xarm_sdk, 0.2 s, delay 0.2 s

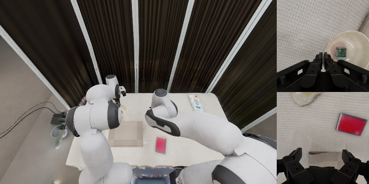R 369 -35 213, 2 1 -100, -100 1 -2, 85. L 557 278 128, -12 -4 -99, -91 -40 12, 4. Camera -63 73 1067, 64 2 -77, -1 -100 -3
right.set_servo_cartesian([368.9, -34.8, 213.3, -179.0, 0.7, -90.5])
right.set_gripper_position(850)
left.set_servo_cartesian([556.9, 277.8, 128.1, 173.0, 0.7, -66.2])
left.set_gripper_position(43)

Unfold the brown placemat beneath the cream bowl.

right.set_servo_cartesian([383.6, 29.6, 180.0, -179.7, 0.8, -90.7])
left.set_servo_cartesian([564.8, 331.9, 139.9, 171.7, -0.2, -66.3])
left.set_gripper_position(2)
